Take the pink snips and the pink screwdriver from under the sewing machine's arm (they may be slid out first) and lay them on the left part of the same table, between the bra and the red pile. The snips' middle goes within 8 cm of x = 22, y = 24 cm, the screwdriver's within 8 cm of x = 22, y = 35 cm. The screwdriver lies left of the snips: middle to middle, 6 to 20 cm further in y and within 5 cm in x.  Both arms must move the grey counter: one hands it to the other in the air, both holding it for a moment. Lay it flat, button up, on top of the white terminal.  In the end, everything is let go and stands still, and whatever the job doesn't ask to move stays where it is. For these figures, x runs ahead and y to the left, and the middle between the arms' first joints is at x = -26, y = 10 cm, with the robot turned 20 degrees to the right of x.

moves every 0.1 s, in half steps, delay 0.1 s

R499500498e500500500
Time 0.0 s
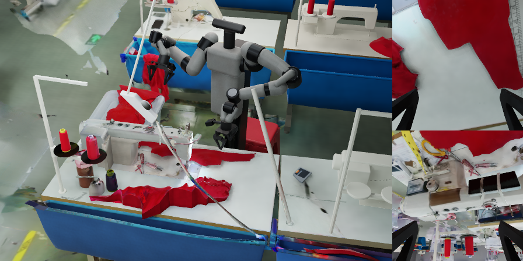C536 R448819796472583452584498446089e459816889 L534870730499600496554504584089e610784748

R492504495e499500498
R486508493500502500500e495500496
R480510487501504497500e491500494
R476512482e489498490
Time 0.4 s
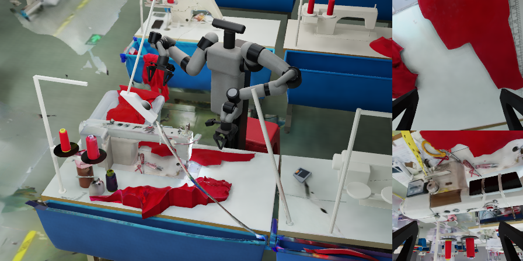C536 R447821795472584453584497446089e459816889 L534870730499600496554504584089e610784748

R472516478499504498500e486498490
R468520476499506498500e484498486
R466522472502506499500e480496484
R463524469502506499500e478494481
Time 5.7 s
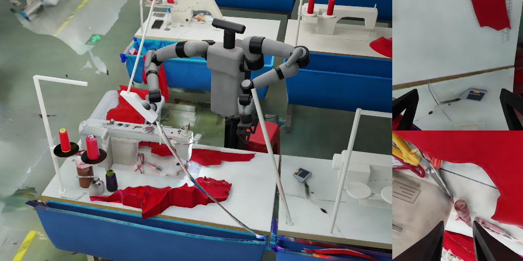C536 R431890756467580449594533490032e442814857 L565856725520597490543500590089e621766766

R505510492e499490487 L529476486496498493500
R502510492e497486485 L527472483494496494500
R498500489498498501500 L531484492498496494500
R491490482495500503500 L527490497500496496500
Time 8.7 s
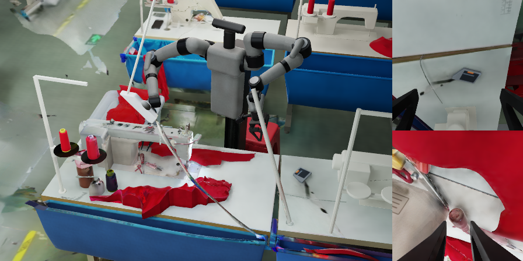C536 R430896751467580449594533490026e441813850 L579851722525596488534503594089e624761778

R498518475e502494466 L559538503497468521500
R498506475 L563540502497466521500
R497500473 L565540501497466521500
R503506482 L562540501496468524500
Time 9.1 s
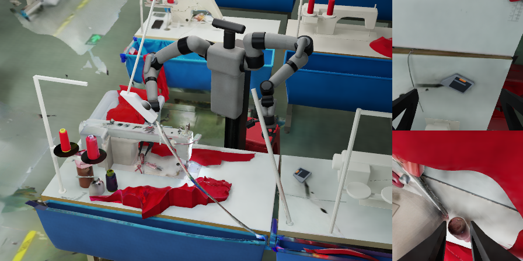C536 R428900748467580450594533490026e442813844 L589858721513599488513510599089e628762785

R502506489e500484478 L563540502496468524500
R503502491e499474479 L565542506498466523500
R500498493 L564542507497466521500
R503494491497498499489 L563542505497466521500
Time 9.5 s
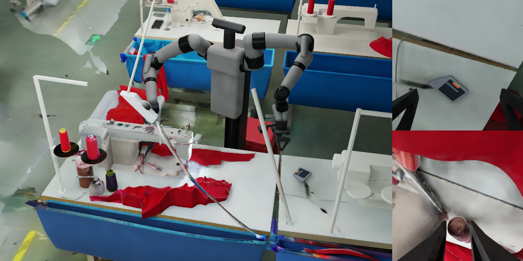C536 R428901746467580449594533491026e442811841 L601864719499599486490514599089e630762790

R505500497499498498489 L563542505498466523500
R503500498500498500491e499480487 L563542502497466521500
R503500498500500500492e499476484 L563540505497468521500
R502498499500500500492 L561542506497468521500
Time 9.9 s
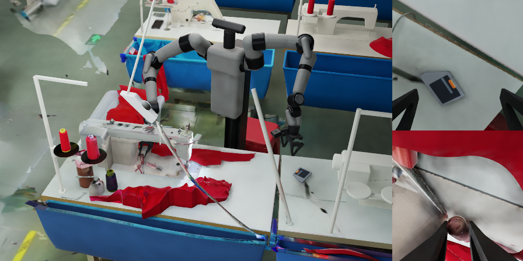C536 R428900746467579449594533491023e442810840 L612872718486597481467514593089e630762790

L562542503497468521500
R498500511 L563542505499468520500
R499502520e499472498 L557542504498468523500
R498500534e498464508 L559542503497468521500
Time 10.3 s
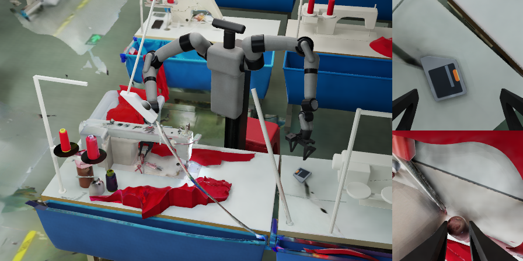C536 R429900745468579448594533492023e442808840 L624878717475593473445510583089e629764785

R492496543 L559544507497470518500
R485496536 L536530508500482512500
R494498535501506502490 L530528509504484509500
R500498538500508500490 L529526505501482513500
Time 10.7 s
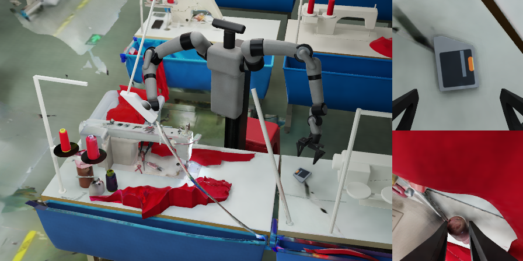C536 R428901752467579449594533491023e441804843 L634884717470589465431505572089e627767777

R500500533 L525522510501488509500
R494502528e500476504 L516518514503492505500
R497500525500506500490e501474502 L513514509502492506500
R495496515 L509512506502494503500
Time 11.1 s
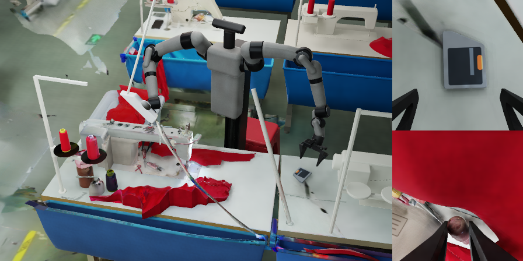C536 R430901757467580449594532489023e441802845 L638887716468587462425502566089e626770773

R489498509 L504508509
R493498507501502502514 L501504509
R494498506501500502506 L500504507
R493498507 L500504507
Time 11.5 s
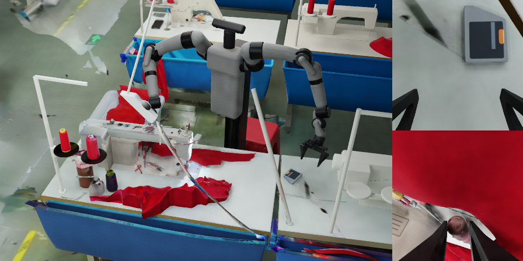C536 R430901757467580450594532488027e441800845 L639887716468586461424501565089e626771772

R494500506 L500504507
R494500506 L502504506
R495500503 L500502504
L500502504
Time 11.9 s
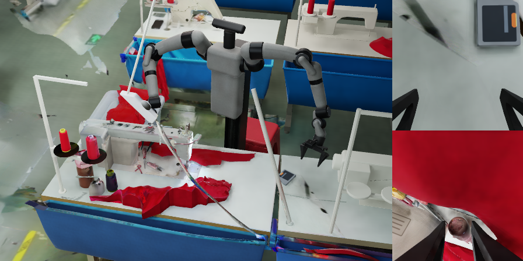C536 R430900758466580450594532488028e441800845 L639887716468586461424501565089e626771772

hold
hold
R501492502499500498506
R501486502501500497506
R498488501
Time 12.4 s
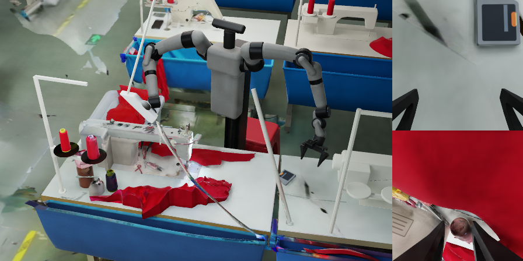C536 R429900759466580450594532487031e441799845 L639888716468587461424501565089e626771772

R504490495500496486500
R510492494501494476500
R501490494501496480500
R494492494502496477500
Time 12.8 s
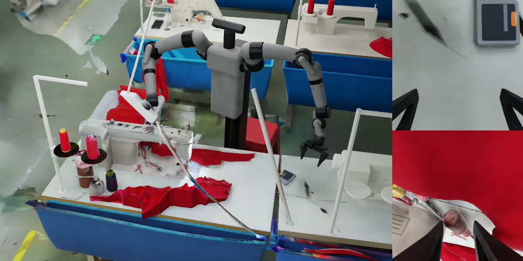C536 R430898758475583450597522490033e441798845 L639888716468587462424501565089e626771772

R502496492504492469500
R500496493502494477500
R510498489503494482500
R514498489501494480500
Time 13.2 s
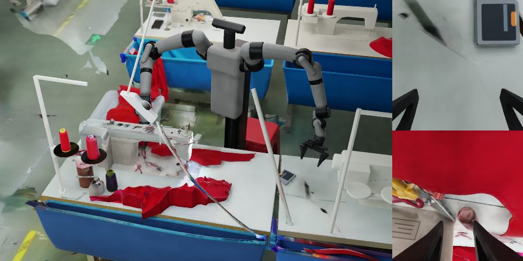C536 R427897758489587451599508492033e441797844 L639888716468587462424501565089e626771772

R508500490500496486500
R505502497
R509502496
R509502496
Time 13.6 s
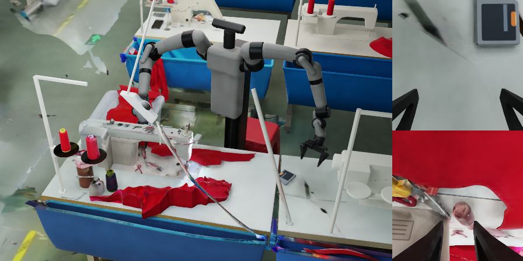C536 R428896757496587451600501494033e441798843 L639888716468587462424501565089e626771772

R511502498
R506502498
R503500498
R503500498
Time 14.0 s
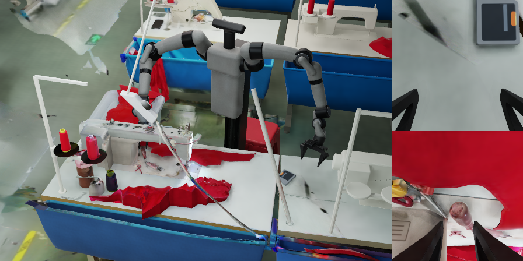C536 R428896757497587451600500495033e441798843 L639888717468587462424501565089e626771772

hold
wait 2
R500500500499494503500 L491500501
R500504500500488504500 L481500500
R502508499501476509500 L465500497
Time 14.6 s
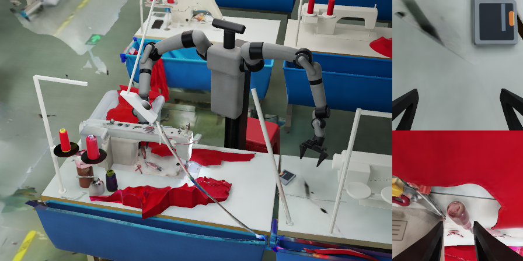C536 R429896756498587451600500497033e441798843 L637889718467587463424499565089e626771772

R501510497499468510500 L455496489
R503514498500474507500 L446494487
R500514496500482507500e506494472 L447492489
R503516493499490503500e507492470 L450494489
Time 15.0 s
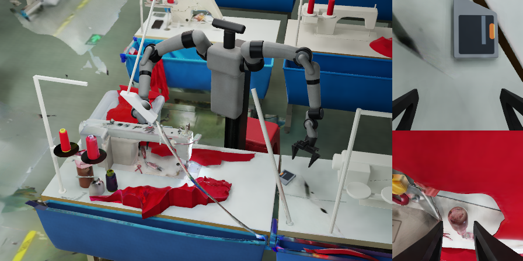C536 R429899756502588452599506514033e441799840 L627889718467587464424498565089e626770773

R499510484 L449494487
R497500476 L462494489
R499502477495500503500 L471494488
R497500476493500504500e505492478 L491494489
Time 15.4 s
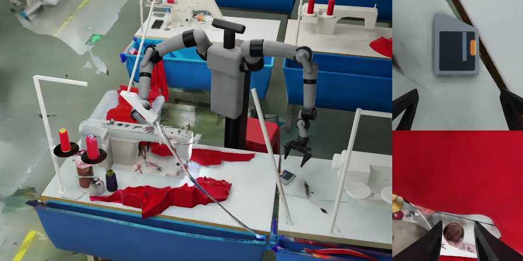C536 R430902758505589454598504519035e442799837 L618889718467587464424498565089e626769774

R497496476493502504500e505492478 L498494489
R493492471493502507465 L502494489
R497494473493500507465 L502496489
R486494478492504510479 L502496492
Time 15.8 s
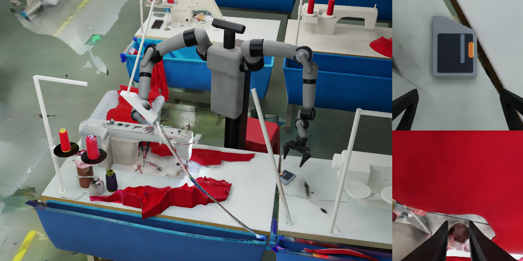C536 R431902758507589455598502519022e442797835 L617889718467587464424498564089e626769774

R489494479492502510479 L503496491
R489492479492502510479 L502496492
R491494479493502507490 L500496493
R490494480493502507490 L500498496
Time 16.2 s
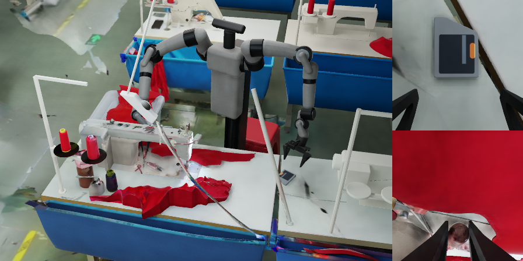C536 R431902758506589454598503519022e442797835 L618889717468587463424499565089e626769774

R491494479493502507490
R491494479493502507490
R490494480493502507490
R490494480493502507490
R490488480493502507490
R489480483493502507490
R491464494494500506490
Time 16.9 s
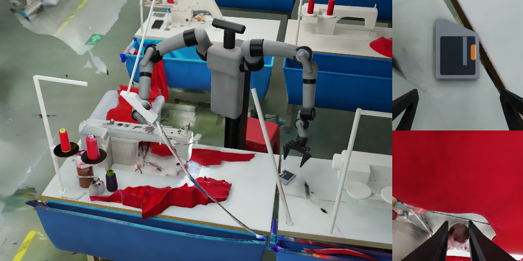C536 R431902758506589454598504519022e442796835 L618889717468587463424500565089e626769774

R487450501494500506490e503454508
R488462508e504458502
R489470509498496501490
R494468506498494501490
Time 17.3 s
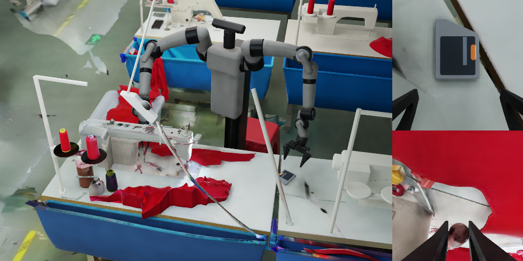C536 R431896757505588452598506521022e443791836 L618889717468587463424500565089e626769774

R494468513499494503490
R497474514499494503490
R500482512
R498488508e507478496
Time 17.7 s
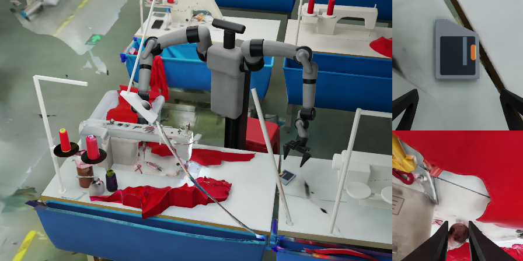C536 R431891759506588452597507524022e443787838 L618889717468587463424500565089e626769774

R497488507498496501490e508478490
R497484499
R499478491496496500490
R502484499
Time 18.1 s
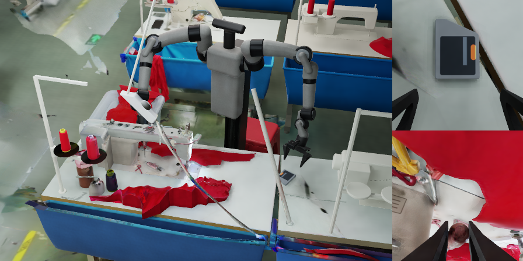C536 R431889761506588453596507527022e444784838 L618889717468587463424500565089e626769774

R499488503500498500490
R501492502
R498496504e504490495
R498498504e504492495
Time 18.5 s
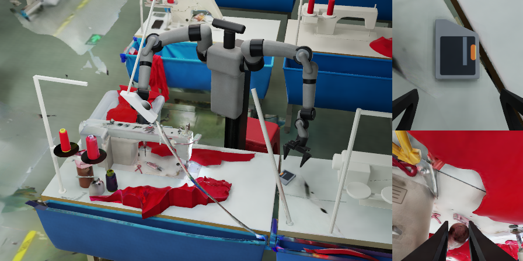C536 R431887761507588452596507528022e444783838 L618889717468587463424500565089e626769774

R499496498
R499494491
R498494494
hold
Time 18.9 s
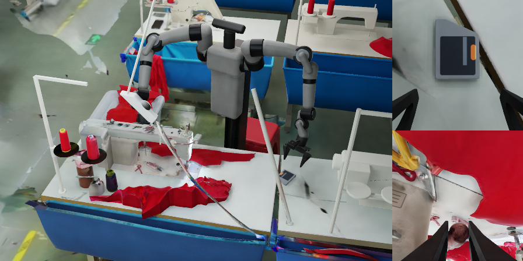C536 R431888762507588453596507528022e445782837 L618889717468587463424500565089e626769774

hold
hold
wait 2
R512500504500496500490 L498508497
R527500509500492500490 L495518492
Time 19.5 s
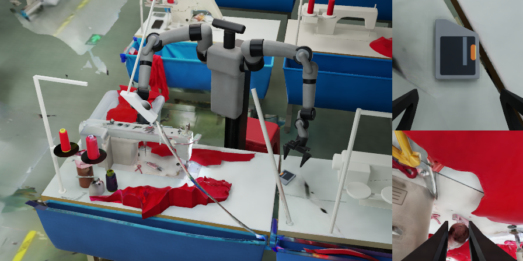C536 R431887761507588452596507528022e445781838 L617889717468587463424500565089e626769774

R548498519500486500490 L489528483
R567496523500482500490 L489538483
R553496523499484503490 L490534485
R549494521499484503490e510474501 L492530488
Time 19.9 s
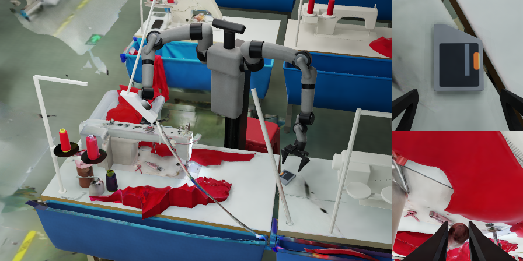C536 R443887764514588454593505537022e445779839 L615894713468587462424500565089e624773768

R557494523498482504490e512470497 L495526489
R568494521499482503490 L495528489
R553490501497486499490 L496518493
R549494502498490501490 L498514497
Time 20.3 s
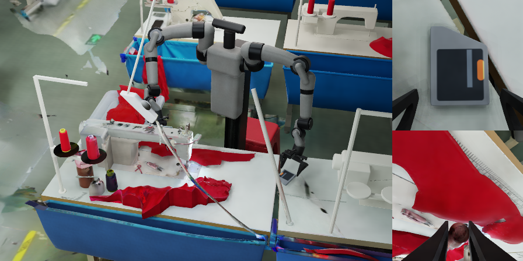C536 R454886769518588455588505547022e447775840 L613899711468587463425500566089e622777764

R559498507499490503490 L500510496
R579498509500488500490 L500512493
R548500505500492500490 L498508494
R543500496 L502506496
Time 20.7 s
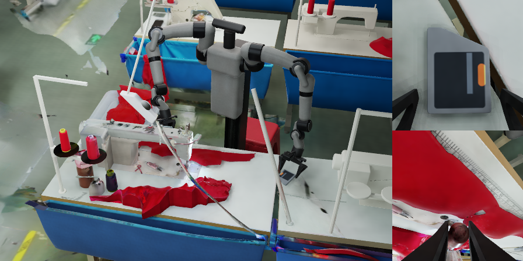C536 R466885770522587456585505552022e448773839 L612901710468587463425500566089e621779762

R558502494500498504490 L503504498
R580500491 L503504498
R558502494 L502504496
R548502493 L503502498
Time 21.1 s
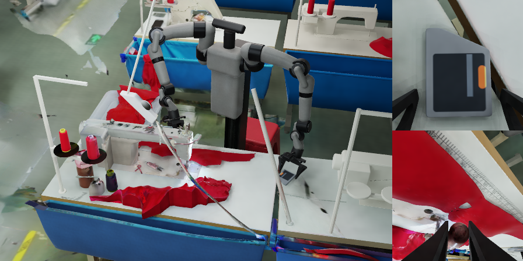C536 R477885768521587456584507554022e448773836 L612902710468587463425500566089e621779761

R560502490
R580502487
R559500488
R552504488 L503500498500498500460
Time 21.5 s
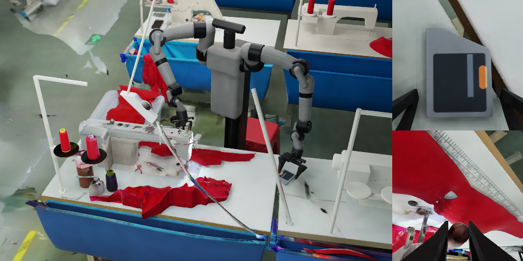C536 R487885765520587455584508554022e449774832 L612902710468587463425500566089e621780761

R559506484 L503500498500500500460
R580502477 L503500498500500500460
R558502487 L503500501501500502460
R552504485e500528474 L501500502501500502460
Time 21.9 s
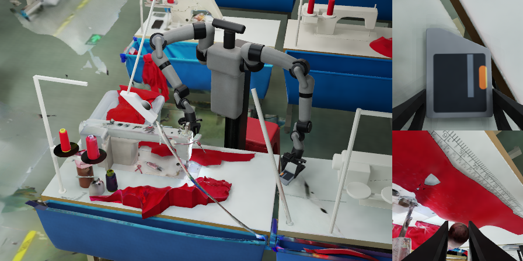C536 R498885761520587455584509554022e450777825 L613902709468587463424500566068e621780761

R558504475e502536466 L501500502500500500460
R575502469
R557504485
R550506482
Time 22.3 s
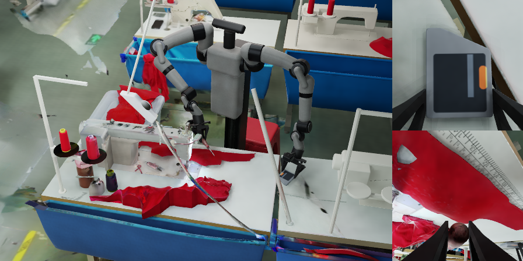C536 R509885756520587455584508554022e451782818 L613902709468587463424500565068e621780761

R556506473
R570504465
R551502479
R544506476
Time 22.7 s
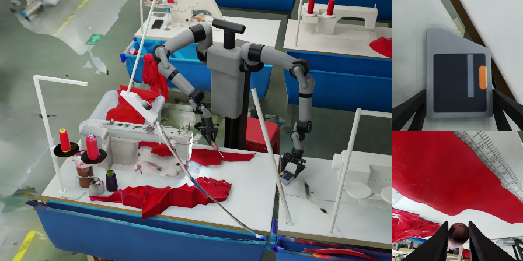C536 R520885750521587456583508555022e454787810 L613902709468587463424500565068e621780761

R549508466
R563506454
R549504476e519534471
R539508472e519536474 L500494500
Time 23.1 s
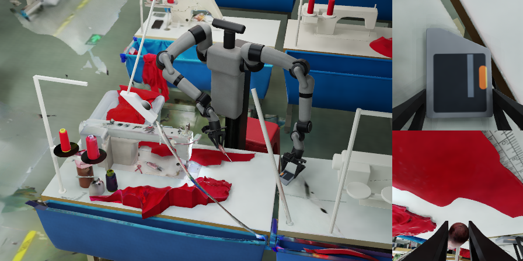C536 R530885743521587456583508554022e459792802 L613902709468587463424500565068e621780761

R542512461 L500488500
R555510448 L500486500
R546504468 L500488500
R540508470 L500478500500504500490
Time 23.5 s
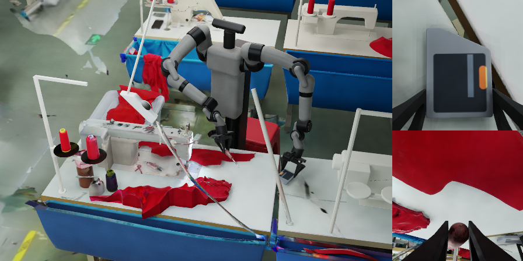C536 R538886735521587455583508554022e465797796 L612900709467587462424500565068e621778762

R542510459 L497466502500508500490
R553508445 L497456499498508501490
R548502467 L499466498
R544508469 L497464502500512500490
